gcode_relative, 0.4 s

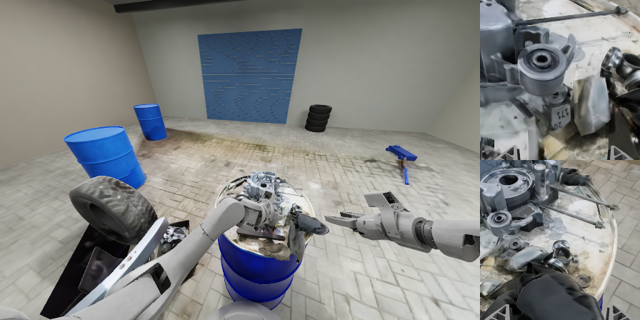R 406 -355 199, 70 19 -69, 26 -97 0, 65. L 526 -157 60, 54 -46 -70, -55 -83 11, 61. Base. Camera 52 23 669, 86 0 -51, 0 -100 0

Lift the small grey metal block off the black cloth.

T1 G91 G1 X0.0 Y0.0 Z0.0 A0.0 B0.0 C0.0 S65.6
T2 G91 G1 X-4.6 Y-35.9 Z2.7 A5.8 B-2.6 C0.1 S61.5
